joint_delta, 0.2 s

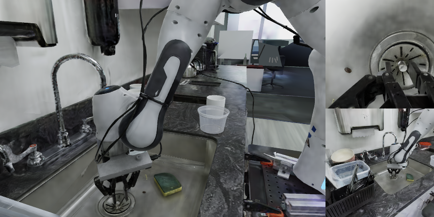R joints 16 44 3 -111 -4 153 66, 565 197 15, -3 -1 -100, 72 70 -3, 28. Camera 263 647 487, 32 -89 -33, -94 -34 0

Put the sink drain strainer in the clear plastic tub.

R496538501522501530495501
